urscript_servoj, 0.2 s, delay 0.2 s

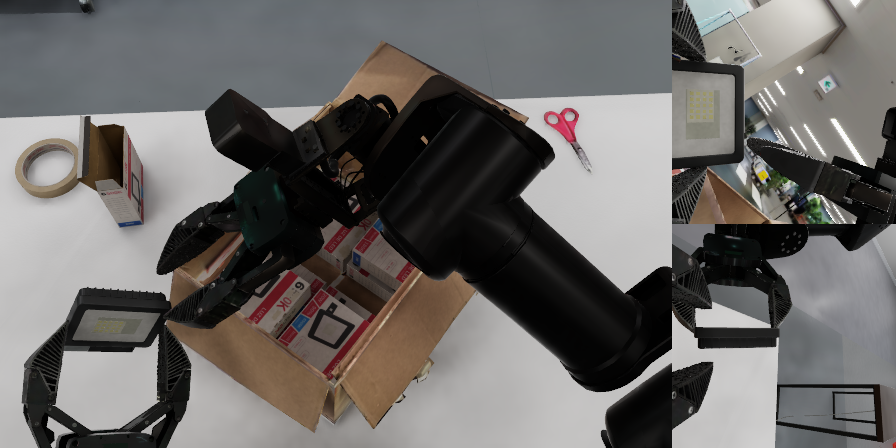R joints -49 -19 41 -102 -17 55 70, 416 115 259, -20 83 -53, 98 14 -15, 50. L joints -18 63 -74 -123 1 2 71, 416 170 238, 95 -14 27, 3 -84 -54, 90. Camera 156 -13 838, 48 -7 -88, -14 -99 0
servoj([-0.8560, -0.3364, 0.7198, -1.7853, -0.2909, 0.9521, 1.2166]) # right
rq_move(121) # right
servoj([-0.3212, 1.0946, -1.2962, -2.1513, 0.0165, 0.0322, 1.2307]) # left
rq_move(12) # left

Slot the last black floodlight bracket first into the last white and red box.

servoj([-0.8437, -0.3137, 0.7347, -1.7765, -0.2817, 0.9467, 1.1952]) # right
servoj([-0.3211, 1.0931, -1.2979, -2.1520, 0.0131, 0.0338, 1.2320]) # left
rq_move(59) # left
